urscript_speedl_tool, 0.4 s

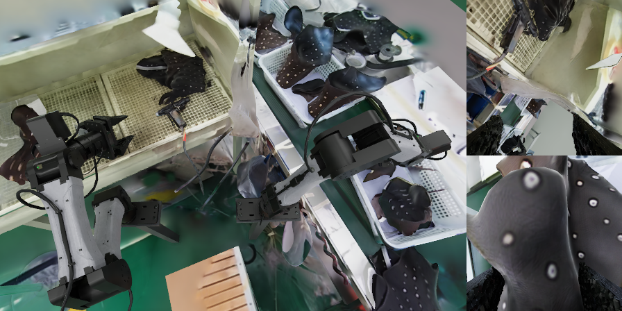R 507 740 379, 24 78 58, 21 54 -81, 64. L -301 589 357, 43 51 74, -8 -80 59, 60. Camera 880, 0 91 42, 100 0 0

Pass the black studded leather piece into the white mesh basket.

speedl(in_tool([-0.012, 0.025, 0.028, 0.01, 0.01, 0.00]), a=5) # right
rq_move(178) # right
speedl(in_tool([0.000, 0.000, 0.001, 0.00, -0.01, 0.00]), a=5) # left
rq_move(93) # left
